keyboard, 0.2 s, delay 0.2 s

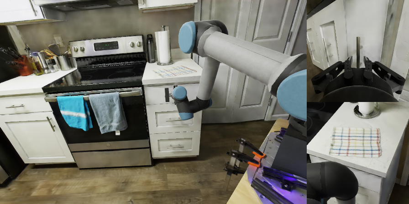R 125 464 1000, 2 47 88, 1 -88 47, 40. Camera 333, -4 45 89, 100 8 0

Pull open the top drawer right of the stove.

> d1 r1 s1 x40
